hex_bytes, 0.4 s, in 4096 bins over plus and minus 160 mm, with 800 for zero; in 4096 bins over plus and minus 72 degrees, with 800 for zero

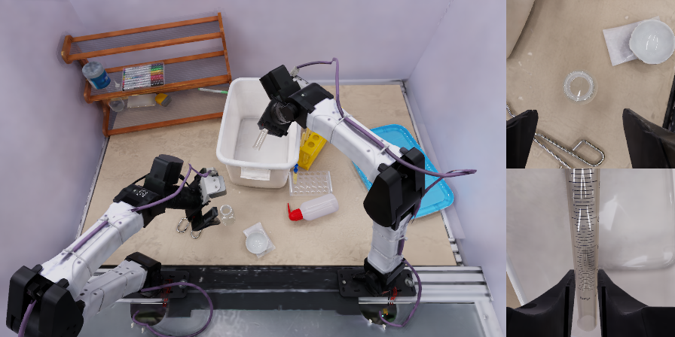R 23 692 533, -17 81 56, 86 41 -32, 19. L -124 780 327, 74 64 19, 25 0 -97, 80. Camera 898, -2 87 50, 100 2 0

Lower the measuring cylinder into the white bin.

6437F4CC27F973B6E8FFF8167D580481180C80F19C
